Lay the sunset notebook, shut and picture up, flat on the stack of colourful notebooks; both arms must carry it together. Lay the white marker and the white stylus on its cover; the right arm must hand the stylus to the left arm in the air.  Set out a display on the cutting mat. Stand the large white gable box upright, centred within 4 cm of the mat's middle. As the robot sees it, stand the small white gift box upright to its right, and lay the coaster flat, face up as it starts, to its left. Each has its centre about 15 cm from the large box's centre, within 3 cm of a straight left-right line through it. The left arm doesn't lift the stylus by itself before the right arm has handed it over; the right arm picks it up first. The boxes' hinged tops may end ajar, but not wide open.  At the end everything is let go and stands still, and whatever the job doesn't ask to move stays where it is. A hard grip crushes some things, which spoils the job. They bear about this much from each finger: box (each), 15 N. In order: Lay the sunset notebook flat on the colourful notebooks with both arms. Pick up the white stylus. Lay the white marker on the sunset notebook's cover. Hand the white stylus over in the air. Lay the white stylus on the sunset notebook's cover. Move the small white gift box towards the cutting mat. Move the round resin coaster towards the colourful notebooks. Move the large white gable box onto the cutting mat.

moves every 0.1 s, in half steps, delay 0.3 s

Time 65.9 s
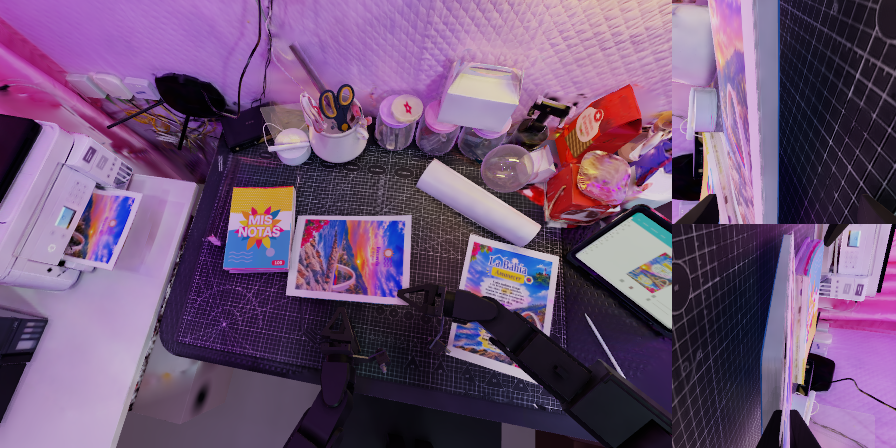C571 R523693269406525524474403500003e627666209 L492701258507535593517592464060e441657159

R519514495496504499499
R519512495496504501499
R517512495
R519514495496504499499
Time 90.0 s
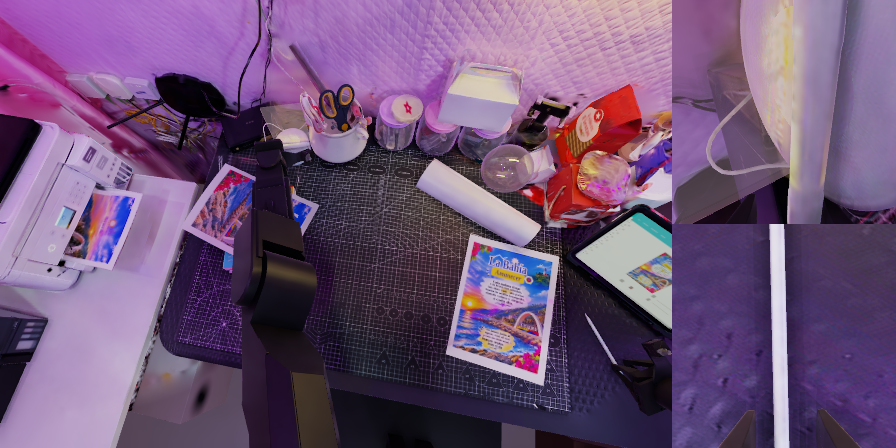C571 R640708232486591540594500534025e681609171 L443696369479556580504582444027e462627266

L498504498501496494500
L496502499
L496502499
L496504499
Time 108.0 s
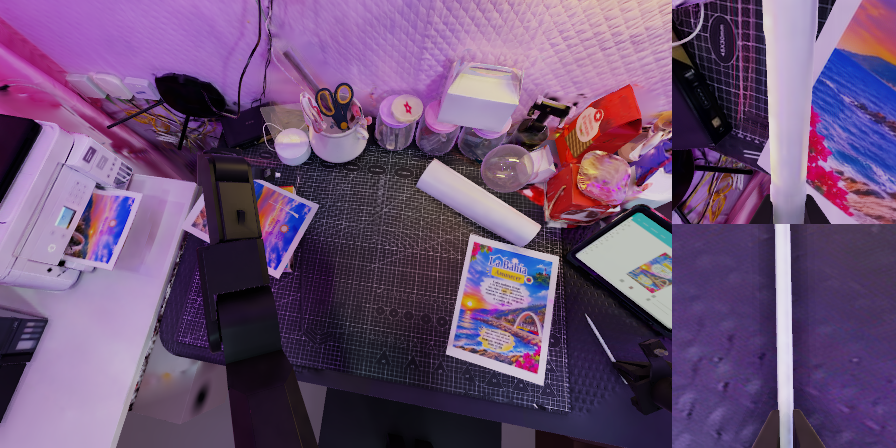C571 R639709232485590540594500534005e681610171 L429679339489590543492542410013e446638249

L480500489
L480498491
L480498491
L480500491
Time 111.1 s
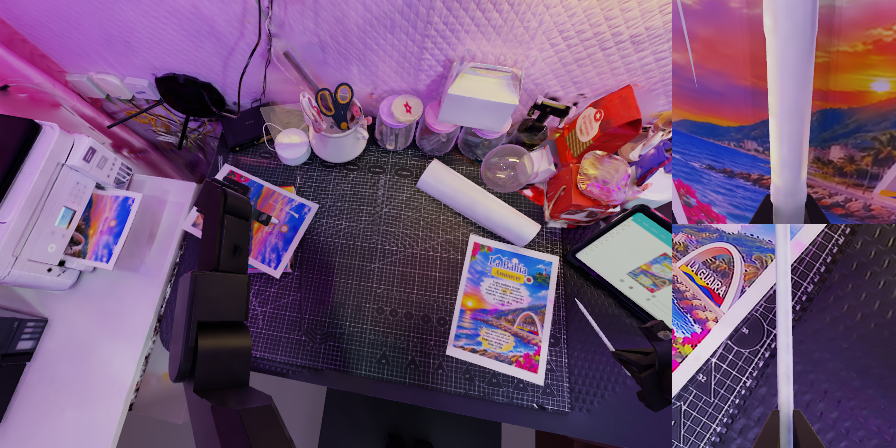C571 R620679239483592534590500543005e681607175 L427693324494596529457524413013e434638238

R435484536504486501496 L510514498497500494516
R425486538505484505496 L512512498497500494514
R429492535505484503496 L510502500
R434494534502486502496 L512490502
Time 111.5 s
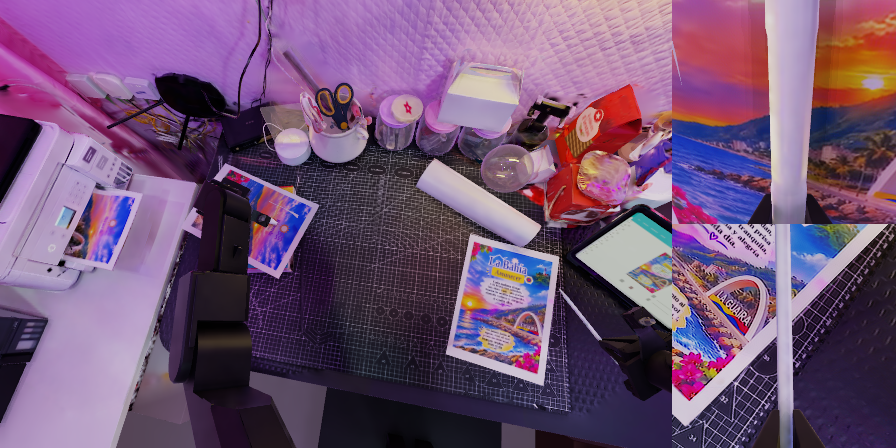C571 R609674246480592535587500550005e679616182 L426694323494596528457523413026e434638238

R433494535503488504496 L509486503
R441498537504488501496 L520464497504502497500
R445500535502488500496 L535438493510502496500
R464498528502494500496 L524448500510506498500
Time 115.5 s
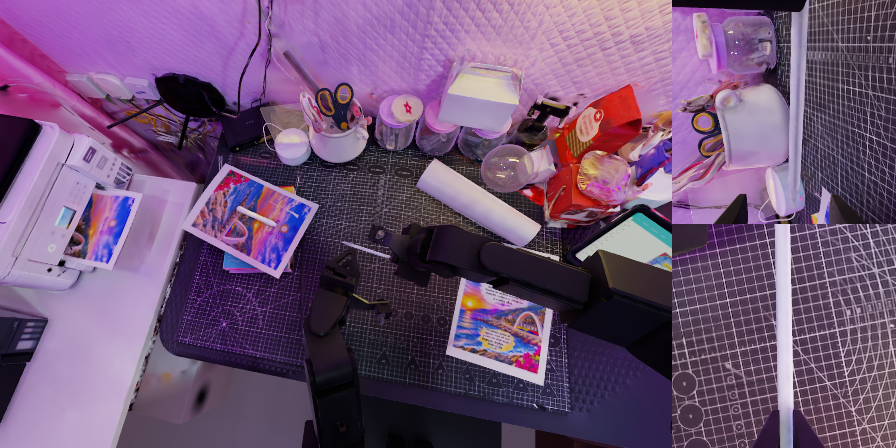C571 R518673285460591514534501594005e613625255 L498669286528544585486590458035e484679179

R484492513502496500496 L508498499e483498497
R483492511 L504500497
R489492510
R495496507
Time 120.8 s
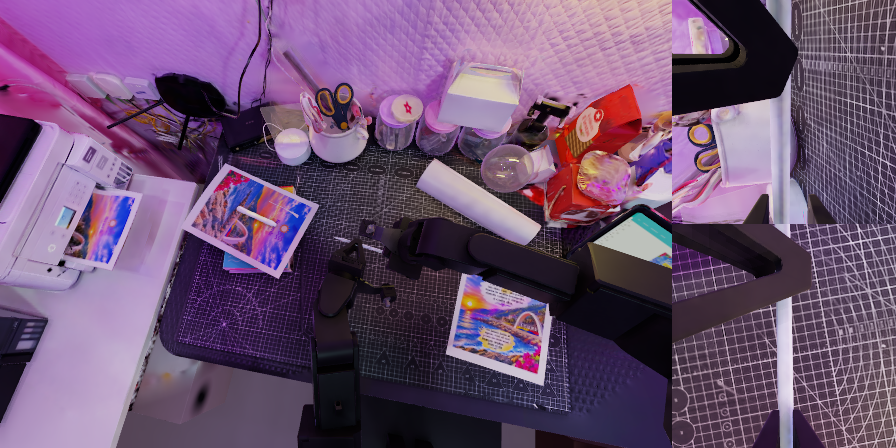C571 R515673287460591514532500595005e609623257 L501675294529543586487591460017e481679184

L506496497e494498499
L504498497
hold
hold
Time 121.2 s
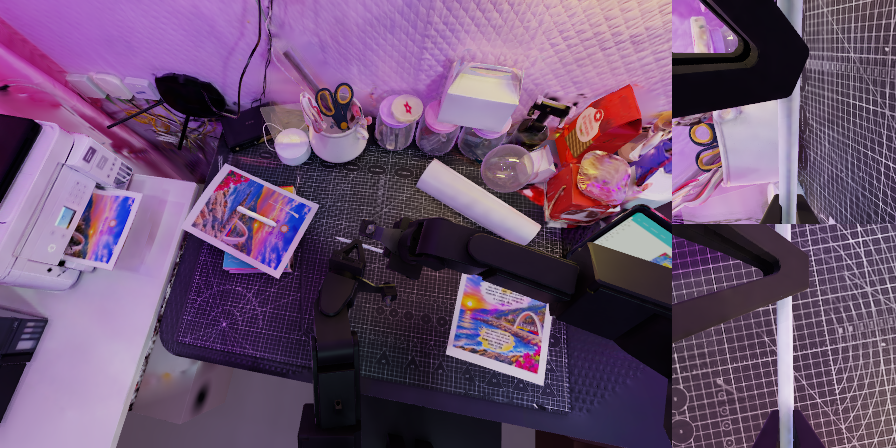C571 R515673287461591514532499595005e609623257 L501674294529542586487591460006e480679184

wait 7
R502494498500500500516
R506488499498500500516
R518476499498502500513
R529460504502504502500 L490502500498496502496
R552462520504512501500 L470506505491498505496
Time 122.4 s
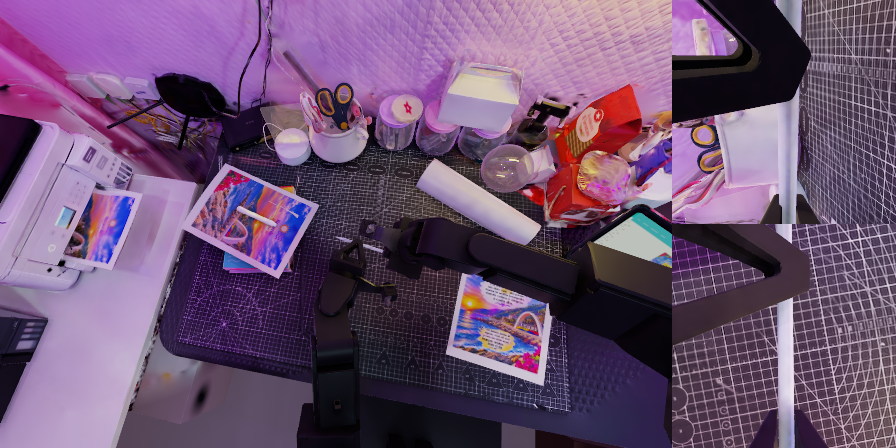C571 R515673287461591513532501595018e610623257 L503674294530541586487591461006e480679184

R575474537504520501500 L453510509485500506496
R568486534502518500500 L448498518493500509496
R564492533502518500500 L437496526491498509496
R562494535502520502500 L430512521481500509496
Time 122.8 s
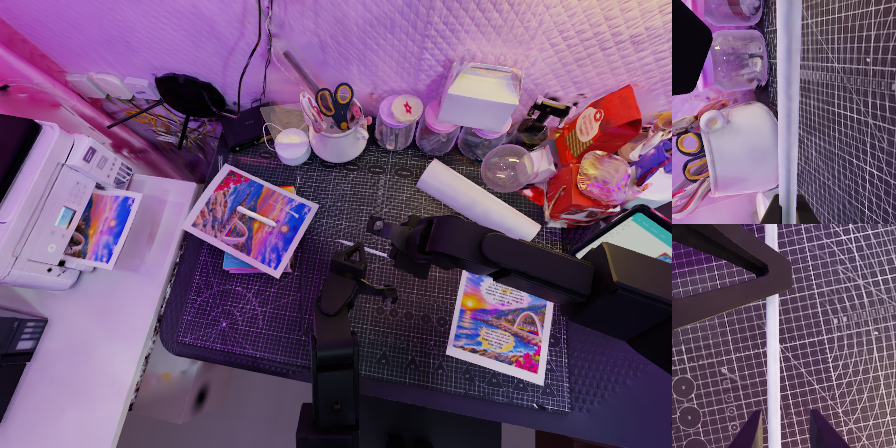C571 R522668289460590516537500593019e614622256 L500677293531549582485587454006e477678186

R566496536502520502500 L423508528483498511496
R575500539502522500500 L419506529483498511496
R575500539502524500500 L427512523479500509496
R568500536502522500500 L425510526483498511496
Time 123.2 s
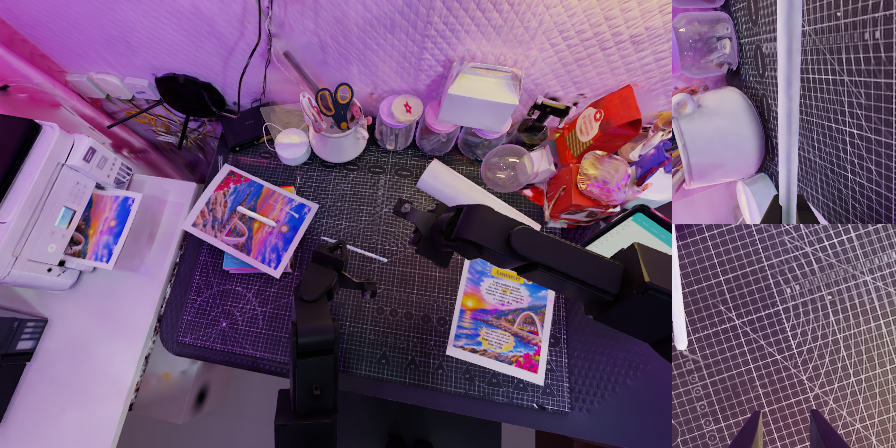C571 R532667295462590521548500588019e622621254 L489678296528558576478581446006e465675193

R570504536502522500500 L427508527483500511496
R573506537502522500500 L431516523479502507496
R572508535502522500500 L431512523481502511496
R577510537500524500500 L427512523481500511496
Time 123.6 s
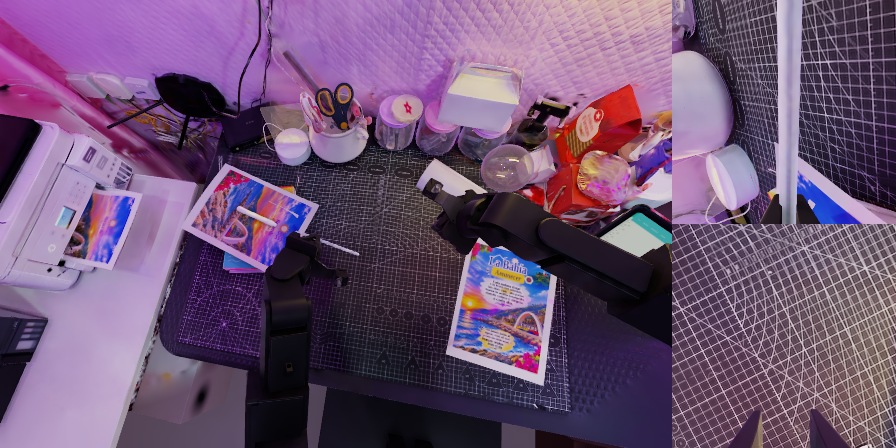C571 R543667301465590527560499580019e629620251 L476681299526569567474572436006e452669201

R581514540500526500500 L432516521477502510496
R579516538500524498500 L430514521479500511496
R582516536498526498500 L427512523481500511496
R583516540498526500500 L430516521479500509496
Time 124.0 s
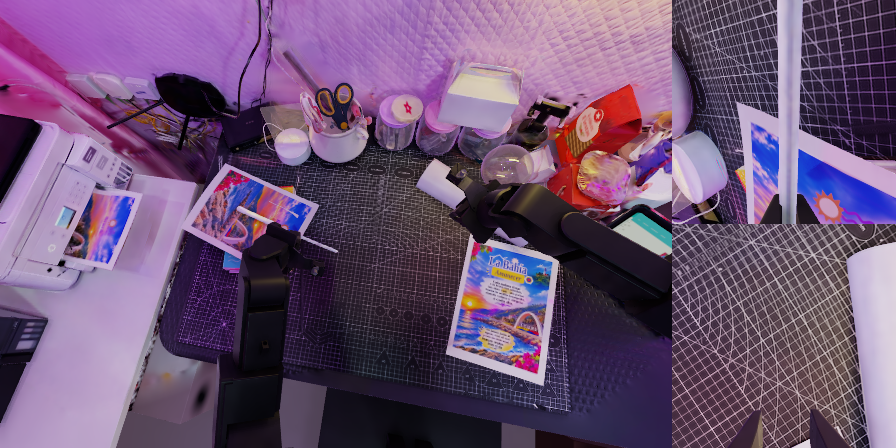C571 R553666308467588533569499572019e634620249 L463684302524580555467560427006e441660208

R580514536500524500500 L430516519479500509496
R584516536498526498500 L428512521479500511496
R584516536498526498500 L426516521478500512496
R578516534498526500500 L430516519479500509496
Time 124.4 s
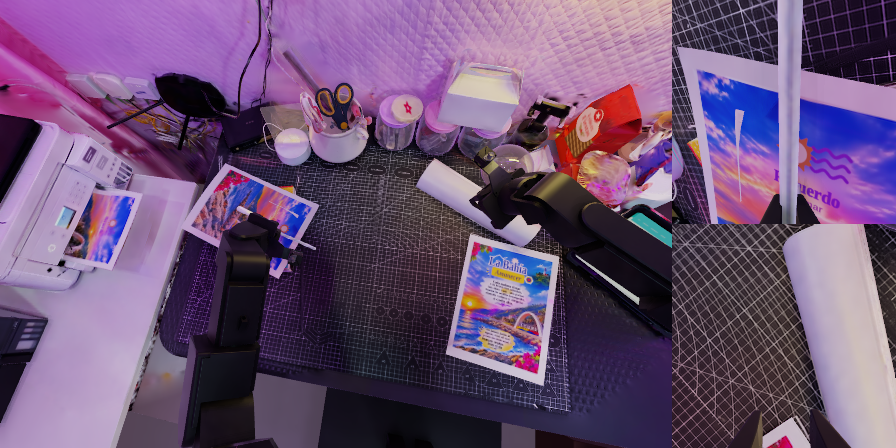C571 R565666315472588538578498562019e638619247 L451687305519588543462547420006e431650215

R584514534498526500500 L426516518481498511496
R586514535498526500500 L427518515481498511496
R582514532498526500500 L436516516483498509496
R584512534498526500500 L449516510489496508496
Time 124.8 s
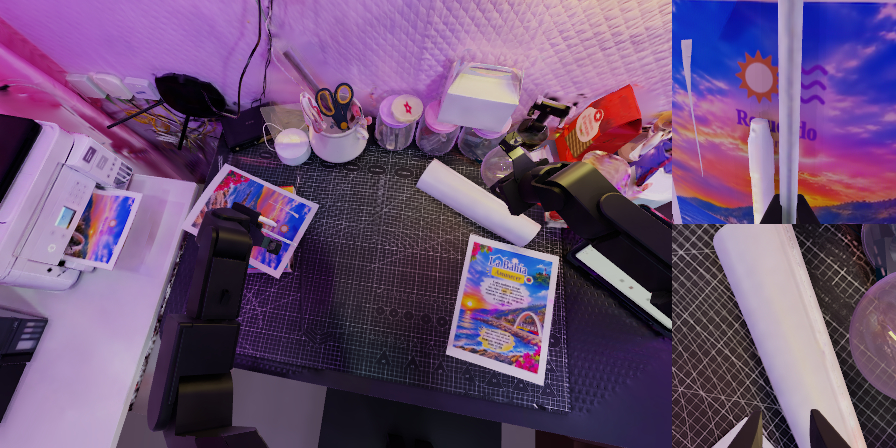C571 R576667322476588542586499551019e641619245 L439690308515594530458534416006e426640223

R586510535500526500500 L464520505493496507496
R586510535500526498500 L480522503495498505496
R588512535500526498500 L491512505
R589512537500528500500 L495504507
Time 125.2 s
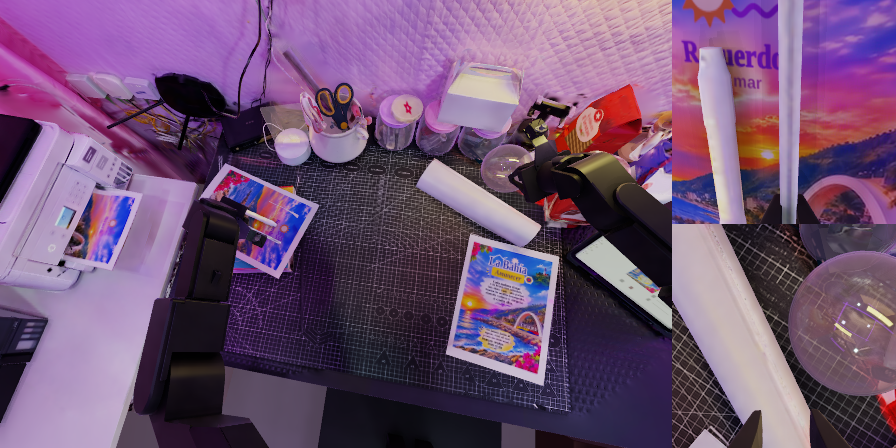C571 R587669328481587545592500539019e642619244 L431694310512597522456525413006e425635228

R584510536500526500500 L499502508
R580510536500526500500 L499500508502500502516
R581508540500526500500 L501498508502500502516
R564504535502520500500 L503498506502498500513
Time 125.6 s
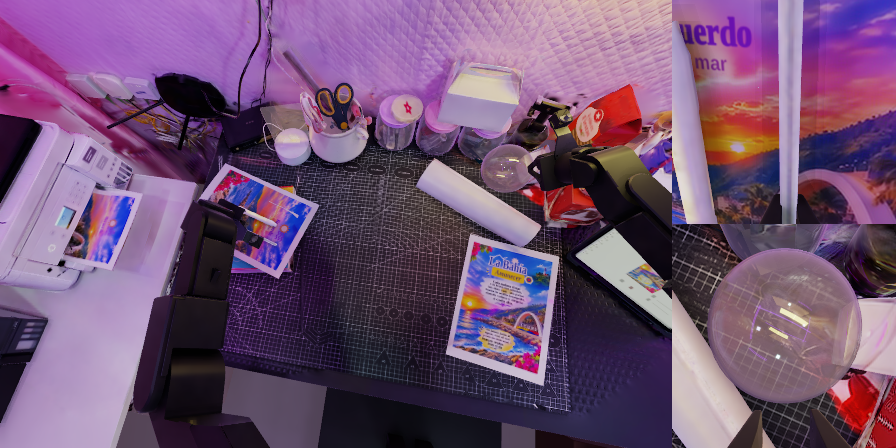C571 R600672334488587547597500524019e642619244 L429696309511597520457523413006e425635229

R540498524502514500500 L503486506
R523498515500510502500 L505472505
R512494512500506502500 L505452507508500499500
R509492509 L508434515517502495500
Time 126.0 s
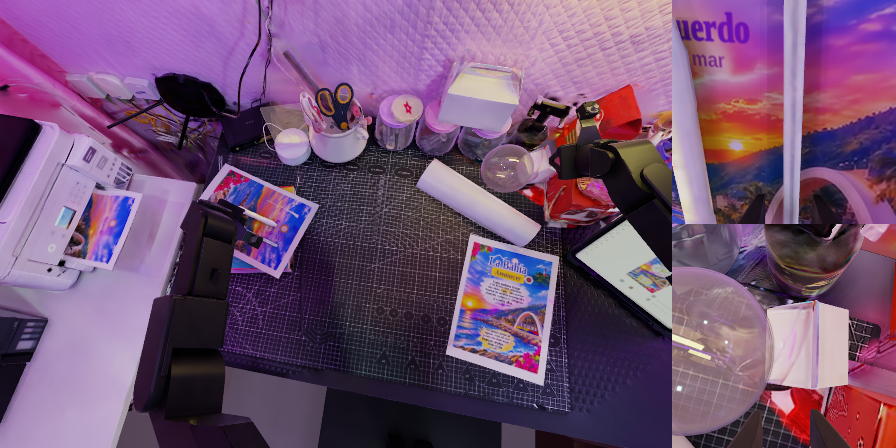C571 R612675339495587549599499512019e642618245 L428696309510597520457523413020e425634229

R507488507 L506430511529500489500
R507488507 L507440503534498487500
R507490507 L516452500536500484500
R505492505 L521450505536502482500
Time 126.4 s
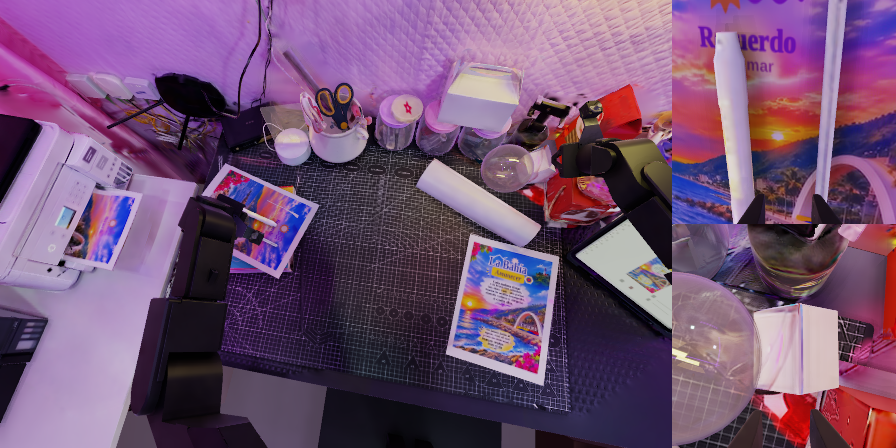C571 R613675340495587548599500510019e641618245 L431687312515594530459533415020e424635225

R502496502 L519466505524500486500
L519476503519500489500
L519474503521500489500
L514472502521500489500
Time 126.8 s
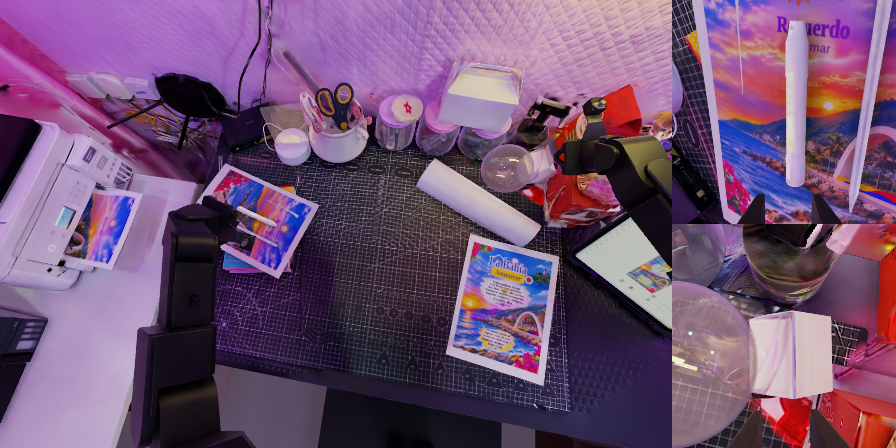C571 R613674341495587549600500510019e641617245 L432679312523585548462553424020e423640216

L514480500517500489500
L510482500515500492500
L510482500513500492500
L508484501513498492500
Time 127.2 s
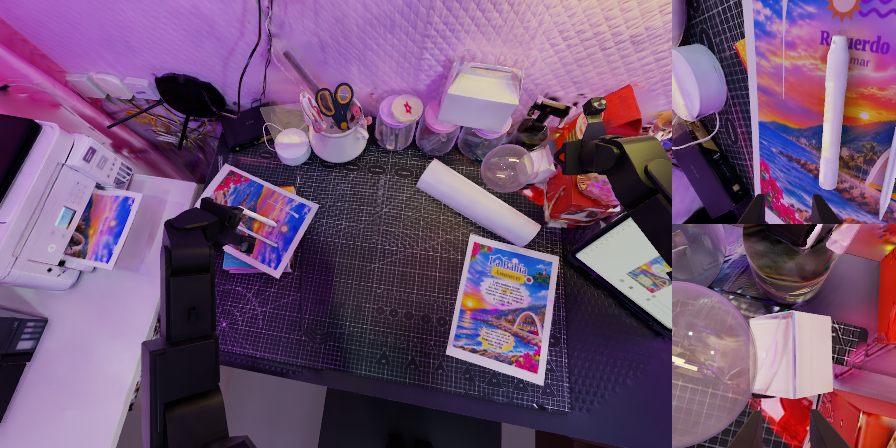C571 R613674341495587549600500510019e641617245 L435675312528576558466565432020e424644211

L510484500513498494500
L510490498509500495500
L508492499505500495500
L502492500
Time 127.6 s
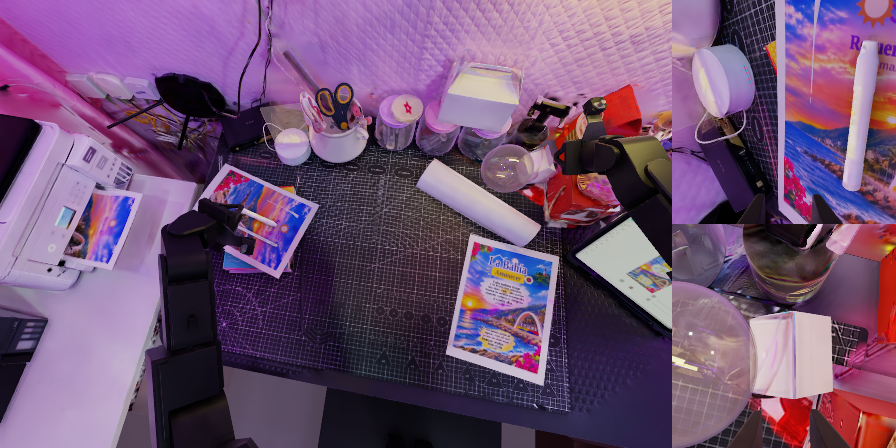C571 R613674341495587549600500510019e641617245 L436672313531570564468571437020e426647209

L502494500
L504496499
L502496500
L504496499
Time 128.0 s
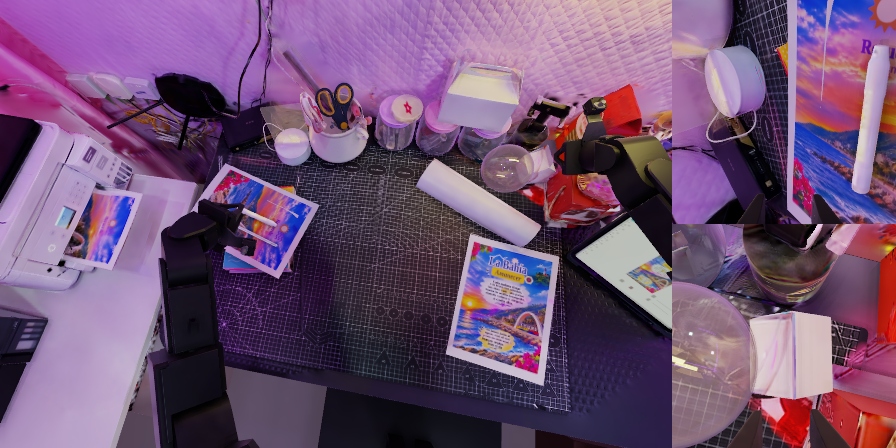C571 R613674341495587549600500510019e641617245 L437671313532569565469573439020e427648208

hold
hold
hold
hold
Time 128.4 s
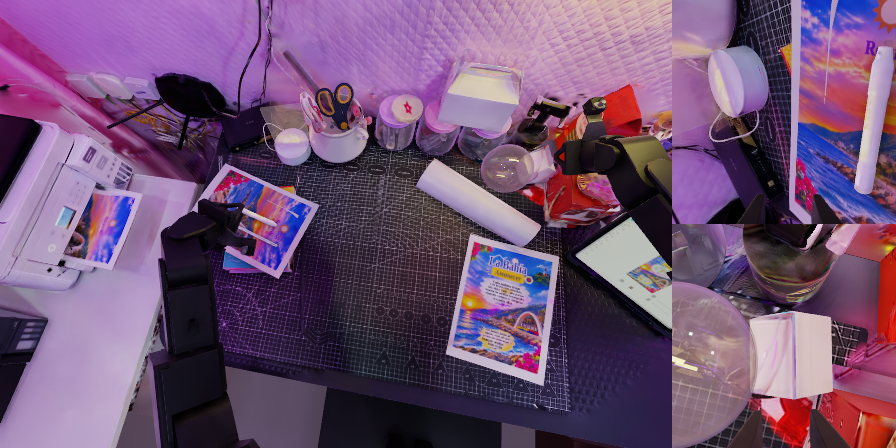C571 R613674341495587549600500510019e641617245 L437671313532568566469573439020e427648208

hold
Le481480493
Le462456490
L487506494497502509500e448438490
L486496498499502506500e446428492
L494504499e451428497
